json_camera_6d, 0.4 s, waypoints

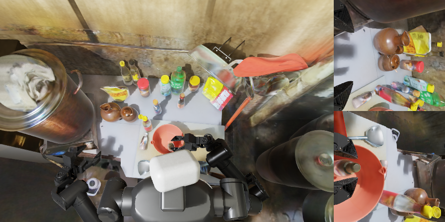R 32 204 1222, -77 15 63, 10 -94 34, 38. L -418 212 1155, 33 -50 80, 93 31 -19, 92. Camera 1380, -1 -34 -94
{"right": {"position": [0.032, 0.204, 1.222], "rotation": [-0.636, -0.323, -0.701, 0.100, -0.935, 0.340], "gripper": 0.038}, "left": {"position": [-0.418, 0.212, 1.155], "rotation": [0.159, -0.807, -0.569, 0.931, 0.315, -0.185], "gripper": 0.092}}

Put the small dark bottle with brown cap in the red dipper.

{"right": {"position": [0.072, 0.109, 1.197], "rotation": [-0.625, -0.386, -0.679, 0.214, -0.921, 0.326], "gripper": 0.049}, "left": {"position": [-0.418, 0.212, 1.155], "rotation": [0.159, -0.807, -0.569, 0.931, 0.315, -0.185], "gripper": 0.092}}
